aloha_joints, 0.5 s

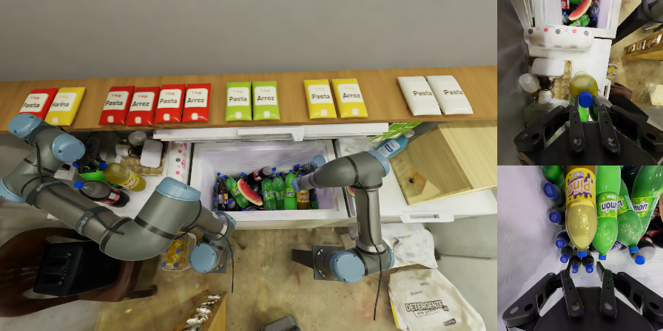R joints -73 -145 -113 -3 87 -165, 589 -272 290, 16 0 -99, -2 100 0, 54. L joints -24 -101 -74 -96 90 146, 350 775 863, -1 -1 -100, -99 -16 1, 30. Camera 64 91 1627, 38 4 -92, 6 -100 -2
[-0.416, -1.767, -1.283, -1.672, 1.574, 2.556, 0.34, -1.268, -2.534, -1.969, -0.059, 1.525, -2.876, 0.62]

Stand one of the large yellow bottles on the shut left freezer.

[-0.417, -1.757, -1.346, -1.607, 1.573, 2.555, 0.00, -1.268, -2.535, -1.969, -0.058, 1.526, -2.877, 0.61]
